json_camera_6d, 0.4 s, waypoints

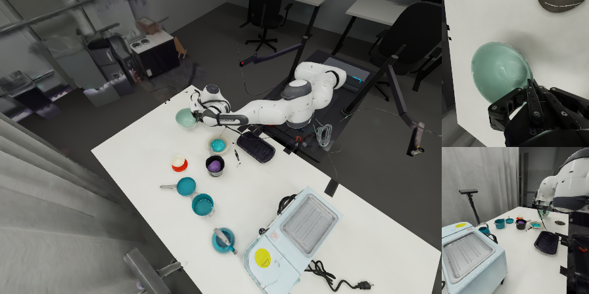R -162 -179 1179, -35 35 87, 83 54 12, 4. Camera 990, -1 -53 -85
{"arm": {"position": [-0.162, -0.179, 1.179], "rotation": [0.430, -0.766, 0.478, 0.834, 0.540, 0.117], "gripper": 0.004}}

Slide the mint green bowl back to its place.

{"arm": {"position": [-0.150, -0.174, 1.173], "rotation": [0.429, -0.767, 0.477, 0.833, 0.541, 0.121], "gripper": 0.000}}
